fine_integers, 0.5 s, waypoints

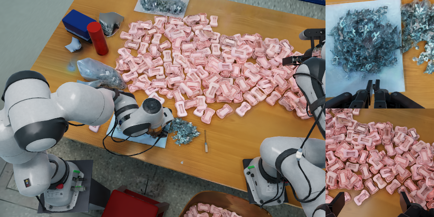R 348 -530 407, 47 1 -88, 1 -100 0, 90. L 180 41 53, 2 -1 -100, -32 -95 0, 8. Camera -227 12 1225, 43 -1 -90, -3 -100 0
34815,-53017,40745,-30437,-181,-7604,8960,18013,4133,5310,30954,-5123,274,833

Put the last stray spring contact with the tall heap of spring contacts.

34813,-53016,40744,-30437,-182,-7604,8960,18159,3047,3244,31446,-1096,-11,44
